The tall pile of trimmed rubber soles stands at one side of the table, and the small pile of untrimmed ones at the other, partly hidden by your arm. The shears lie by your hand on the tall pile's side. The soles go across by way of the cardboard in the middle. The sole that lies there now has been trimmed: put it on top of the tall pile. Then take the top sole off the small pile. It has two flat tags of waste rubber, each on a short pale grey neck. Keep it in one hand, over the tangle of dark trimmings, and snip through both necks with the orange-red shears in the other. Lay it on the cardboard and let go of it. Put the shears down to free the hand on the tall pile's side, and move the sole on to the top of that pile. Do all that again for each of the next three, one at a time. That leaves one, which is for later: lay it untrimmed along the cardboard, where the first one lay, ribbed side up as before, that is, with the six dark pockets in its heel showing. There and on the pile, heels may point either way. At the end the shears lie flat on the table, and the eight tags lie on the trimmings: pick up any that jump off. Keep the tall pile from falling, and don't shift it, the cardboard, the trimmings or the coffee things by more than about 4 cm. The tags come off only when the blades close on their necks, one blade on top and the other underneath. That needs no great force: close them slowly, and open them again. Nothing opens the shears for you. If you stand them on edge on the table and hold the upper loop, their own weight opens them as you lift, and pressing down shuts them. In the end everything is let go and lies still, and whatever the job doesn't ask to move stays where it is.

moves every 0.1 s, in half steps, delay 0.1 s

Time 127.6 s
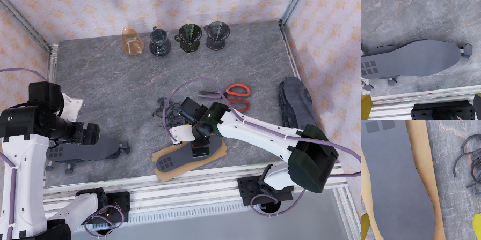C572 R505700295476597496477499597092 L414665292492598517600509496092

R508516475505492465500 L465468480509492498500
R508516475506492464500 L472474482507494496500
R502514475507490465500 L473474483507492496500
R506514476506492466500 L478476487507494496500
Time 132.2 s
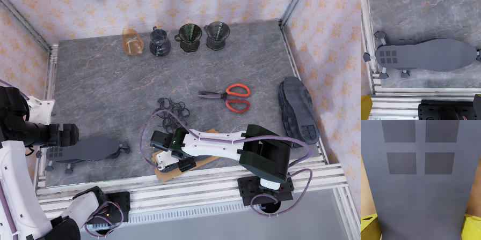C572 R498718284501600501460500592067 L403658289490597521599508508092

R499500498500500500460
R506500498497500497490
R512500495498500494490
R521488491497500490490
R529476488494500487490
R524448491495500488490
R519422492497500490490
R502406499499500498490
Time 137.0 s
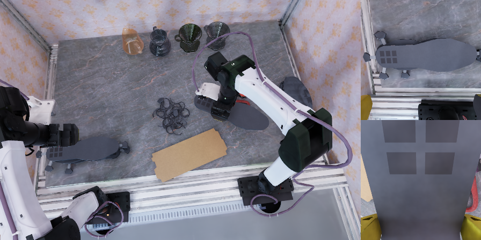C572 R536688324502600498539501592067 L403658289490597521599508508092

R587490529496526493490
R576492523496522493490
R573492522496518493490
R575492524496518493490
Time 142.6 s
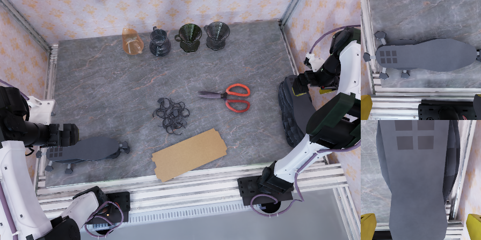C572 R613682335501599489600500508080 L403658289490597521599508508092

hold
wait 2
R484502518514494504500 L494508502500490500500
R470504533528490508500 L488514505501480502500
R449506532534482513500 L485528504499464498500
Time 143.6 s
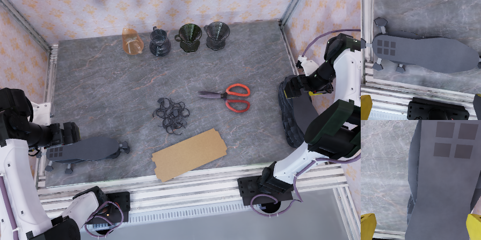C572 R604684335492600500598508517080 L402663287488598516595507529092

R420494533550468516500 L479552509498438494500
R421494537551468515500 L479552509498438494500
R422492541554468515500 L479552509496438495500
R422494544555468516460 L478552511498436494500
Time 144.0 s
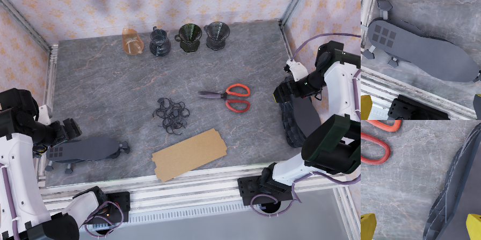C572 R593685334483598513594512532080 L401669288489599510585504553092

R423498546557466515460 L476552509498436494500
R421506543557466515466 L475552508499436493500
R420510541557466515486 L477552506499436493500
R419512537555466516493 L480554507499436493500
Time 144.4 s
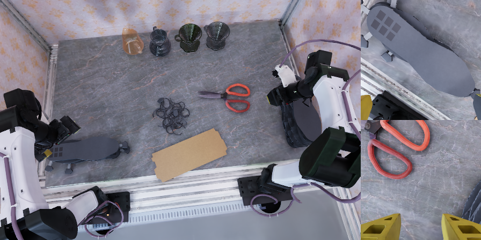C572 R582689335472593526588513546032 L399675288490599505566503575092

R419512537555466516500 L481554505501436492500
R419512534555466516500 L483554504501436492500
R419512534555468516500 L484554503499436490500
R419510531554468518500 L487554503501438489500
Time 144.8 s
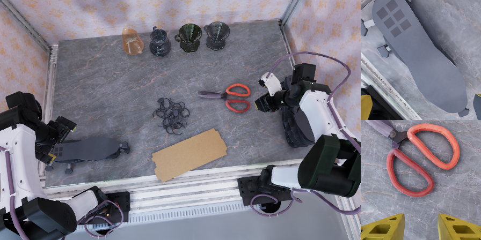C572 R571697334461586533579513560028 L396681288492600502542502591092

R421508530554468518500 L488554502501440489500
R440494532548476514500 L493542501501454489500
R446490529544478513500 L496538501501460489500
R452488527540480514500 L498536501499464490500
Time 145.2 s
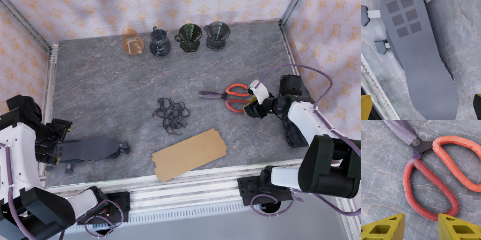C572 R562703334452579538571510569028 L393686288494600500518501598092

R450492518537480513500 L502538499499466490500
R453496513532482513500 L502536499499468490500
R462492514527484511500 L502530499499476490500
R466490515526486509500 L502528499498478491500
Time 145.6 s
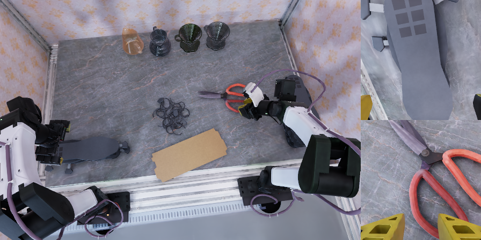C572 R558705334446574541567507574028 L392689288496600500504500600092

R469492513523488509500 L505528496498482491500
R467500507520486509500 L505528496498482491500
R467502504518488509500 L505528493498482491500
R467500504518488509500 L503528495498482491500
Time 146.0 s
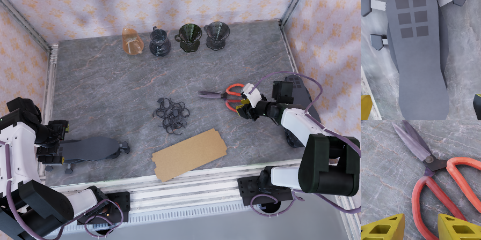C572 R555706335444571543564505576028 L392690289496600500497500600092

R470498504518488509500 L505528493497484490500
R474494506518490509500 L506524495498486491500
R478492508516492507500 L506522495498490491500
R478490505515492508500 L507520496498492491500
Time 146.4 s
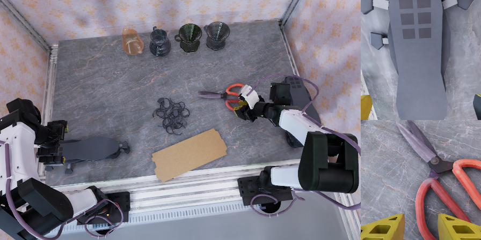C572 R554708334443570542563504578028 L392692288497600500492500600092

R481490505515492508500 L507520496496494493500
R480492504514492507500 L509520495496494493500
R481492503514492507500 L506516495498496494500
R484490506512494505500 L505508496
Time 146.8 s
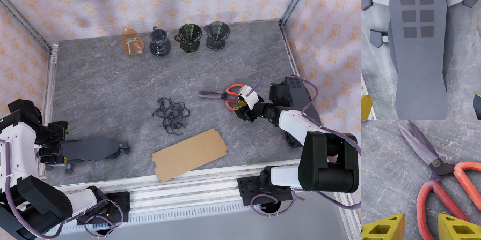C572 R553708334441569543562504579028 L392693288499600499490501599092

R491488511511496504500
R496488511510498502500
R499492508506500501500
R500496503
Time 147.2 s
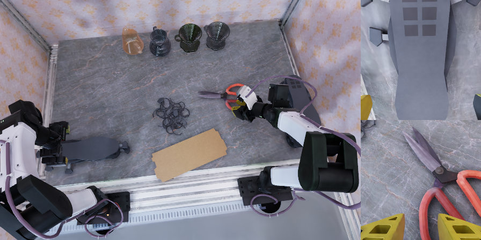C572 R551707335439566544560502580028 L393694288501600499489501599092

hold
hold
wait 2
R497508515507500499500 L493516511505500503500
R494514531514502498500 L484530521511500507500
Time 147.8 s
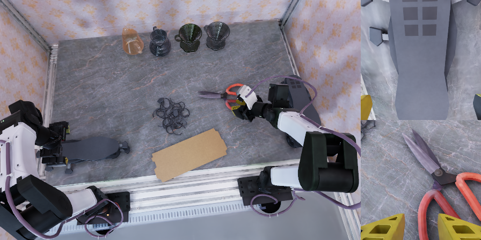C572 R551707335438565545559501580028 L393694288501600499489501599092

R492536525510502499500 L487548516508500506500
R492554515502504499500 L491556511505500503500
R498556507497504500500 L494554505
R504548507496506498500 L494548505501500502500
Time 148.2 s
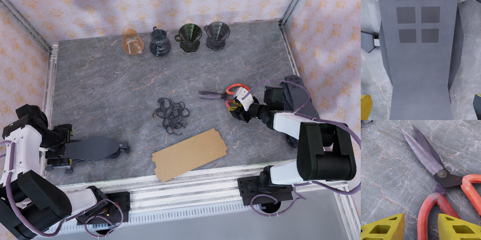C572 R549713336437564545558499582028 L393702288500600500489501599092

R508536506496506498500 L494536508
R508530504496506498500 L495530507501500502500
R508522504496506498500 L497522503
R508516504496506498500 L498516501500500500500
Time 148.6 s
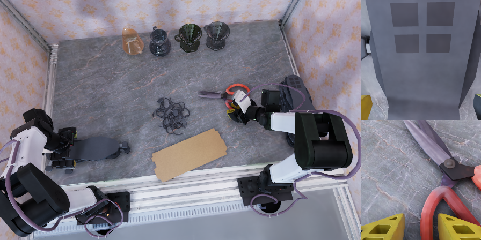C572 R548718336437564544558501582028 L393709287501600499489502599092

R507512505497506497500 L498508501
R508510504497506497500 L497504503
R508512504496506498500 L497502503
R507512502496506498500
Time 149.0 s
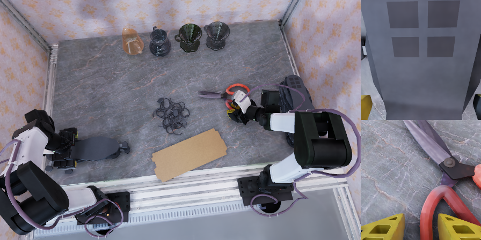C572 R548718336437564544558501581028 L393710287501600499489502599092

R507510502496504498472
R506508501497504497472
R505508496496502498489
R505508496496502498490
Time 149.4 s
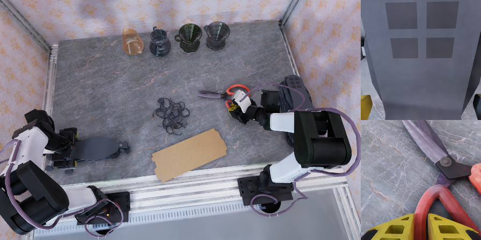C572 R549718337438564545559500581010 L393710287501600499489502599092

R505508496496502498490
R502508496496500498490
R502512490493500498490 L500500500500500500460
R502516483489500499490 L500500500500500500460
R501510476483500498490 L503500495497500500460
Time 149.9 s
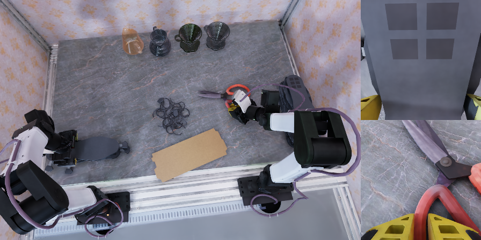C572 R549718337438564545559500580010 L393710287501600499488501599070

R502506467479500499490 L508500488495500497460
R502478475483500498490 L513490481492500496460
R502456477486500499490 L515480474489500493460
R499458480489500499490 L515480474489500493490
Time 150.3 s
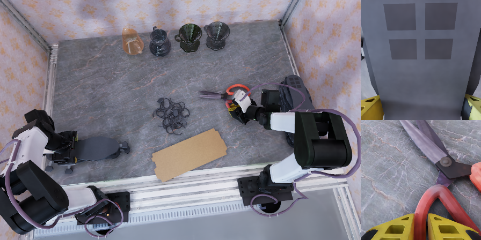C572 R549718335439566544560503580010 L393710287501600499488501599066

R497440500501498502490 L513456478491500495490
R495420522513496503490 L508434485495500497490
R493424526517496504490 L503430495
R492428530519496505490 L500438500503500503490
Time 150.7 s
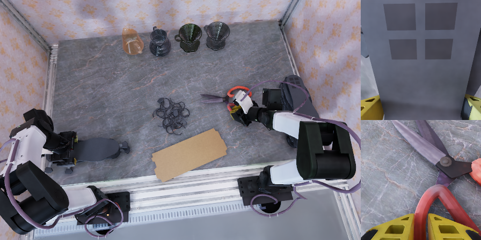C572 R550715332441571539561507579010 L393707286503600496488505599066

R490436532521494506490 L502450499
R490440532521494506490 L503458497501500502490
R490438537524494506490 L501456502503500503490
R488436539526494507490 L498456504505500503490
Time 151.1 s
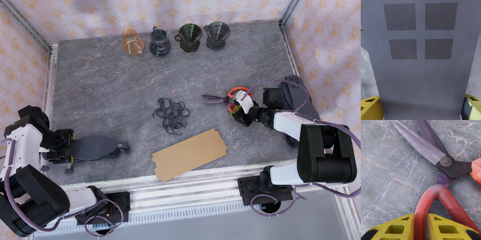C572 R550715331442572538562508578010 L393703287503600496488504599066

R488442536524494506490 L500460503505500503490
R490458522518494506490 L500464500
R492478512509496505490 L502468499
R495492504505496503490 L502468499
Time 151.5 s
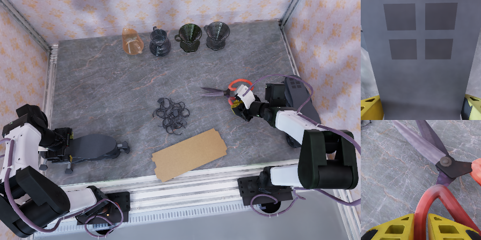C572 R550708336441568544561503579010 L392702288502600497488503599066

R495496504 L502468499
R498496504 L502468499
R498498504 L502474499
R501498504 L503486497
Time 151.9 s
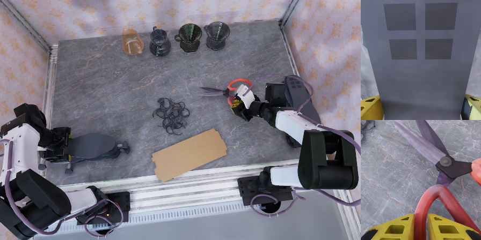C572 R549707335439566543560503580010 L392699288501600499488501599066

L503496497
hold
hold
hold
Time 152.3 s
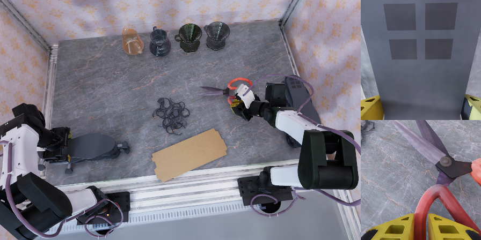C572 R549707336439566544560502580010 L393698287501600498488502599066

hold
hold
R500506482483504498490 L505502503500512500490
R498510463468508496490 L512502505500522500490
R491496458459512495490 L522500510500538500490
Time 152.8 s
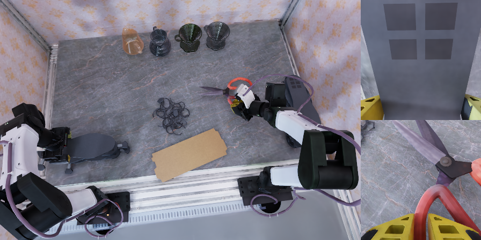C572 R549707336439566543560502580010 L393698287501600499489502599066

R484484459455516496490 L529500513500550500490
R482474460453518497490 L533500514500558500490
R487476459451522497490 L534500513500562500490
R488480455446524495490 L536500512500562500490
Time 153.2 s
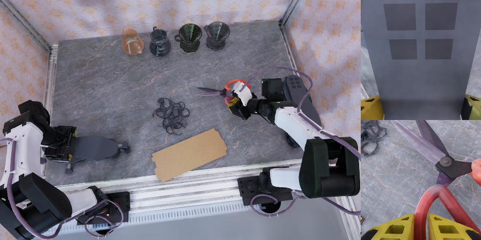C572 R545701333440571536561512578010 L396698289501600498509501600066

R489482452445524494490 L536500512500564500490
R487480451445524494490 L536500512500564500490
R489478452445524494490 L534500513500564500490
R490478454447524492490 L535500520500564500490
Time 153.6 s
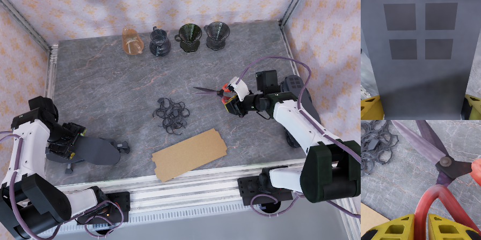C572 R540695331441576528565525572010 L401698292501600498537501593066

R491478455447524492490 L534500529500564500490
R493482454444524492490 L534500537500564500490
R493488454443524491490 L533504540497564500490
R493494454440524490490 L533510540494564499490
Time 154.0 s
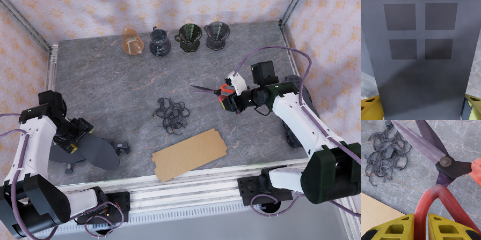C572 R536687329441578521569535563010 L406696297500600500562500579066

R493500451439522489490 L534512537494564499490
R493498451439522489490 L534512534496564501490
R493494451439522489490 L533510533496564501490
R490494454439522489490 L532510528496564501490
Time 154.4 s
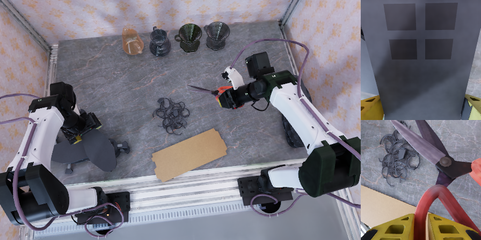C572 R532682328442581511573545552010 L410696303500600500582501558066

R490494454439522489490 L532510526496564501490
R489498452437520490490 L530512511496564501490
R489500449435520491490 L530512501496564501490
R489500449435520491490 L529512494496566501490
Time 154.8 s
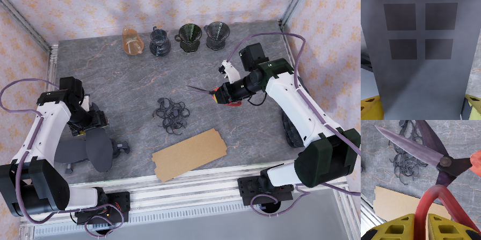C572 R528677327443582502576552539010 L415696307499600500595501532066

R489500449435520491490 L529512488496566501490
R488498448435520491490 L533512483496566501490
R487496451434520490490 L535512479496566501490
R486496452434518490490 L535512473494566502490
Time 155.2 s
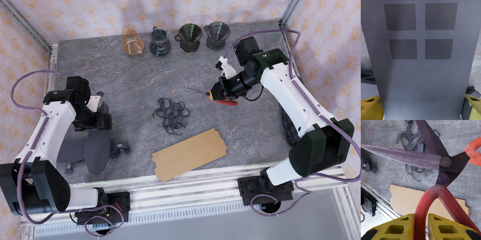C572 R524674327442581493577558526010 L419696307499600500600501504066

R486496452434518490490 L534510472497566503490
R487502451433518491490 L534510475497566503490
R489504449433518491490 L532510476497564503490
R496508451443516491490 L522510482497548503490
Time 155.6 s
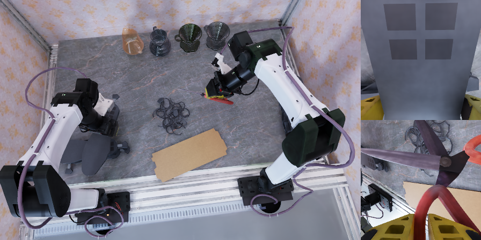C572 R520671327440578484578562512010 L424697305499600500597501475066

R497512453446514488490 L519512482497546503490
R500514456447514487490 L516512482497544503490
R498516460447512487490 L519512482498544504490
R498518460446512488490 L521512485498544504490
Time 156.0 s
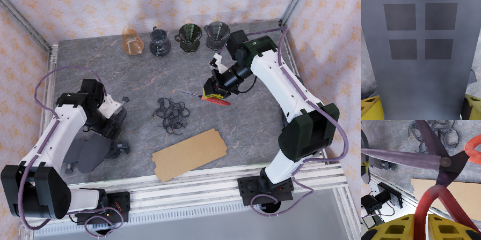C572 R518671327438576479577563502010 L427697305499600499590500456066

R498516457446512488490 L520512486498544504490
R500514456446512488490 L518512490498544504490
R501512455450512487490 L512512490498534504490
R504510455454508486490 L505512491498524504490
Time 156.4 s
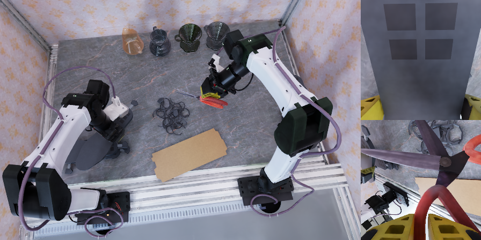C572 R516672327437574474577563494010 L431697304499600499581500441066

R508510454457508486490 L501512492500516503490
R510510455460506486490 L501512492500512503490
R511512454460506486490 L501512492498510504490
R513512456462504485490 L501512492498508504490
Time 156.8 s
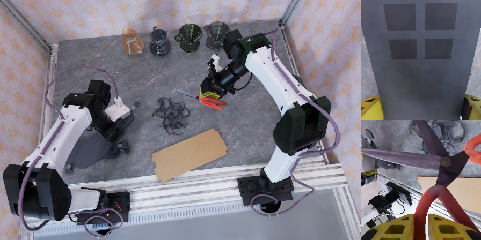C572 R515672327437573473577563491010 L431697304499600499577500437066

R511510457466504487490 L501510494500508503490
R512504461471502490490 L499506498
R512498467478502492490 L497502503
R511498473482500494490 L498498507
